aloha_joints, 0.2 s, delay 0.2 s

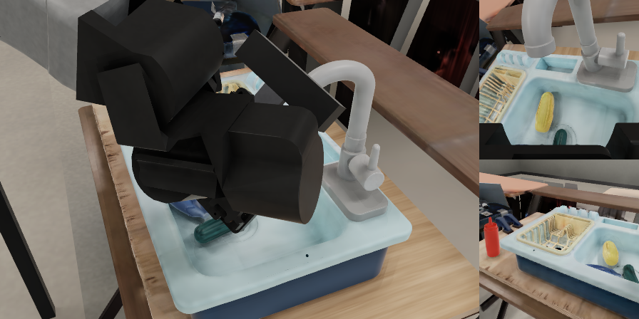R joints -44 120 103 -66 -54 -54, 371 -198 120, 62 52 -59, 38 -85 -36, 38. Camera 240 -541 460, 28 72 -63, 93 -37 -1
[-0.770, 2.089, 1.800, -1.146, -0.939, -0.945, 0.51]

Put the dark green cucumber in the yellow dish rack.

[-0.770, 2.084, 1.795, -1.212, -0.914, -0.993, 0.52]
